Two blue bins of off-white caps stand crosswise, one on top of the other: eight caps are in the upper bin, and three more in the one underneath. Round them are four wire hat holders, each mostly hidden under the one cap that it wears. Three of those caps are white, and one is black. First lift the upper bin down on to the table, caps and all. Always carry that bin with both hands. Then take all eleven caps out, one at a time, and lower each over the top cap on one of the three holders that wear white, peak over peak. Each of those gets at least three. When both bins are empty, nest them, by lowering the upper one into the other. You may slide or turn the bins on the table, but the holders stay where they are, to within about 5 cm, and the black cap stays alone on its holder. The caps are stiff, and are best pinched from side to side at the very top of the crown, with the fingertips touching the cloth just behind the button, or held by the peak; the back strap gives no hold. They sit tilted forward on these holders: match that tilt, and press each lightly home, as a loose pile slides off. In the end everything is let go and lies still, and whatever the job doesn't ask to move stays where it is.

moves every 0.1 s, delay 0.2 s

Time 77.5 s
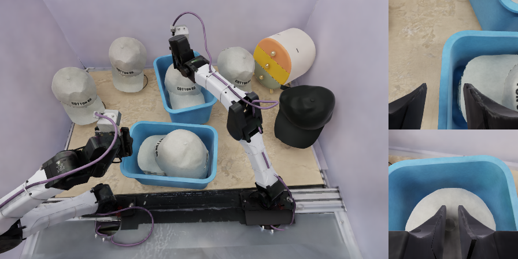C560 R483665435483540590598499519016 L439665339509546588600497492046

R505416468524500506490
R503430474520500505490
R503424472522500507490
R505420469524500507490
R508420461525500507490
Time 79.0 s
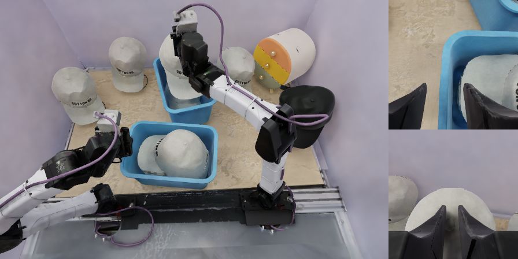C560 R486621416479494598598499521016 L439665339509546588600497492046

R502489495
R501497499
R499505502
R498507503
R498507503
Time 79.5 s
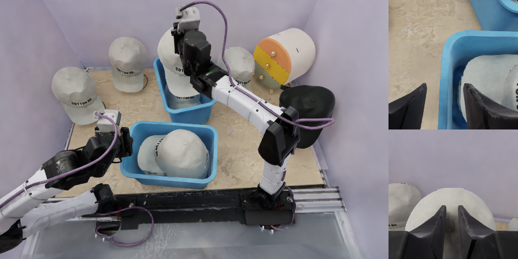C560 R488615413480489597598502521016 L439665339509546588600497491046

R498507503
R498507502
R498507502
R498506502
R498506502
R498506502
R503500502498500498490
R507495502498500497490
R522493503496501493490
R535488502495502491490
R544483502496503490490
R553479499497504489490
R554474494498503490490
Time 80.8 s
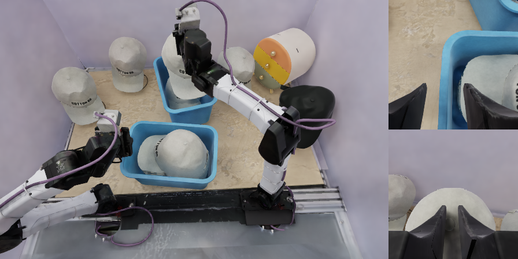C560 R493620416482498598598494518016 L439665339509546588600497491046

R555472492499502490490
R542475492500501493490
R541483493500500495490
R541491494500499497490
R547497495499498497490
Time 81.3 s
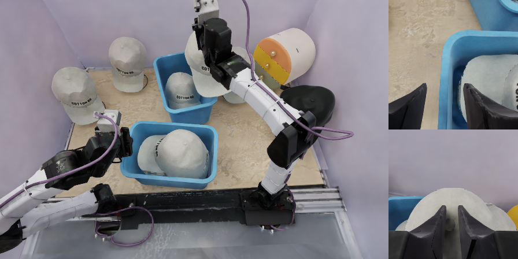C560 R509616417487503599598485513016 L439665339509546588600497491046

R539496494
R536495494502497501490
R534497493503495503490
R541501495504495505490
R534491497506497506490
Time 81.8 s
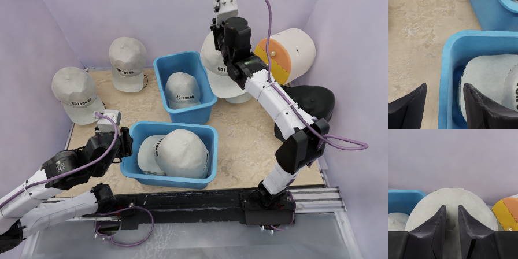C560 R523620418487507599597483514016 L439665339509546588600497491046

R530487496509496510490
R527486495511493514490
R534492495511493516490
R530486497510495513490
R526484498512494514490
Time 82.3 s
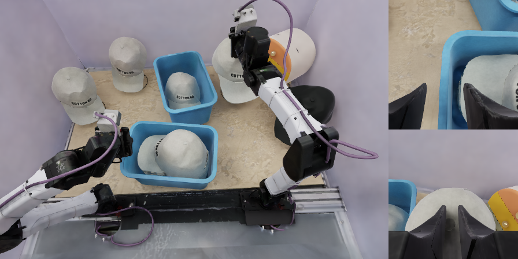C560 R537628418485507599598488516016 L439665339509546588600497491046

R522485498513492515490
R529492497513491517490
R534497502512493517490
R528498505513493516490
R519498508513492515490
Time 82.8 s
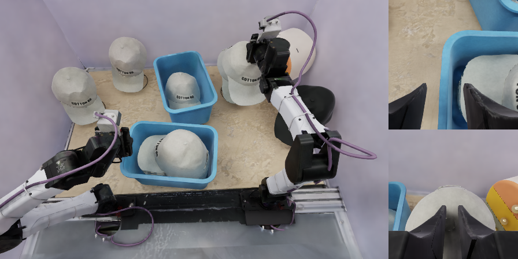C560 R552635420483502599599502517016 L439665339509546588600497491046

R505508515511493511490
R496518521508494507490
R491514518506496504490
R490512517506497503490
R491512514504498502490
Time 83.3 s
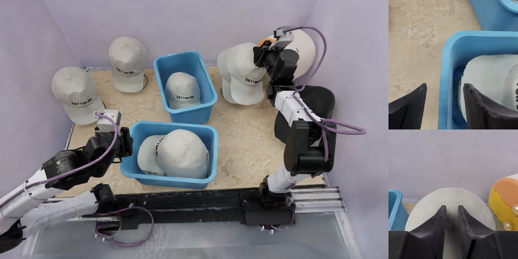C560 R559643426479492598597513521016 L439665339509546588600497491046

R490514514504499502490
R492512512503499502490
R494510510503500502490
R497507508502500502490
R498506507
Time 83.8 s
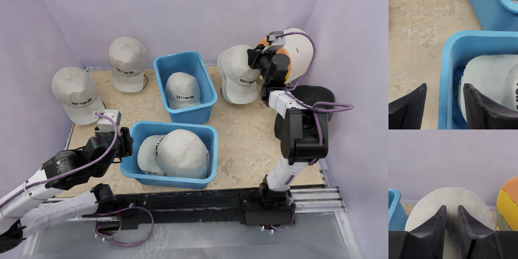C560 R555650431477490597596514525016 L439665339509546588600497491046

R498506506
R498507506
R498508506
R498508506
R499507505
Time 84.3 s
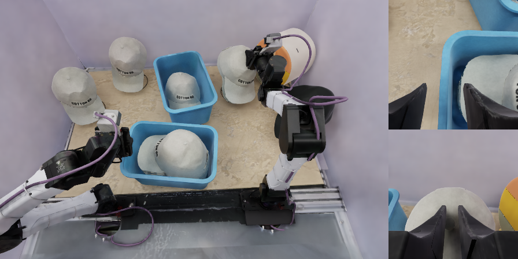C560 R554653433476488596596514525016 L439665339509546588600497491046

R500505504
R501504503
R501503502
R501503502
R501503502
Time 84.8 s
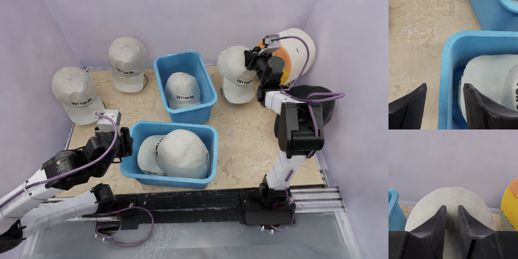C560 R554654434476487596596513525016 L439665339509546588600497491046

R501503502
R501503502
R501502501
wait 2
R500501500500501500531
R500501500500501500531
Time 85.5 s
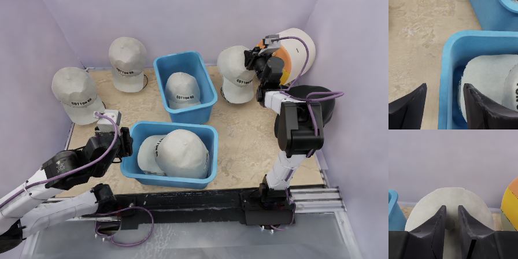C560 R554654434477487596596514525016 L439665339509546588600497491046

R500501500500500500528
hold
R498501500
R498501500
R498500500
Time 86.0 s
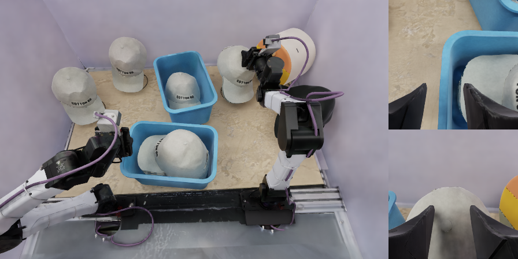C560 R554654434478487597596515523046 L439665339509546588600497491046

R498496499
R498491499
R499478499
R499466499
R499450499
R499434497
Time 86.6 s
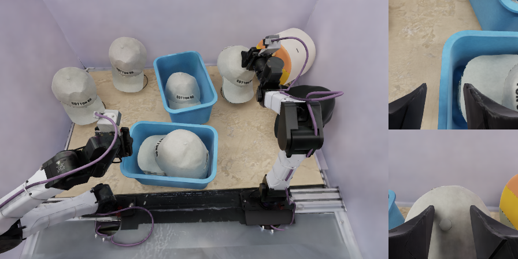C560 R554655435478489597596515523046 L439665339509546588600497491046

R499442494
R499457492
R500477492
R500488495
R500487495
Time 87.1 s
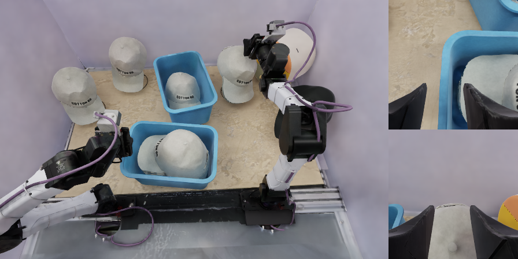C560 R554641435478487597596515524046 L439665339509546588600497491046

R500483496
R500481496503500500500
R500483497504500500500
R500491498
hold
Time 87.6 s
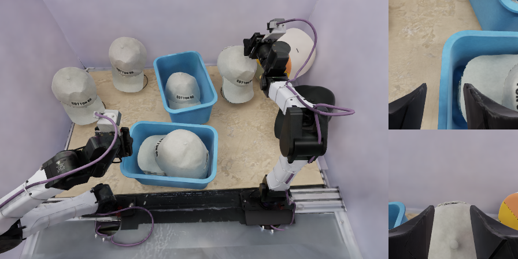C560 R554638434478488597596515524046 L439665339509546588600497491046

R500504501
R500504501
R500504502
R501504502
R500504501
R500503501
R500504501
R501505501
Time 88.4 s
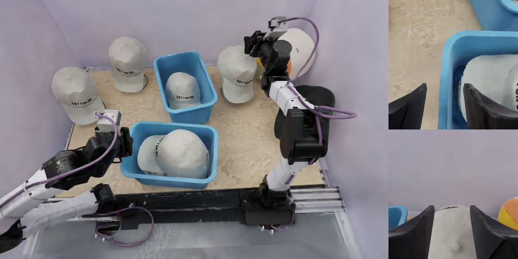C560 R554637434478486597596515524046 L439665339509546588600497491046

R501506501
R500506501
R500507501
R500507501
R500507501
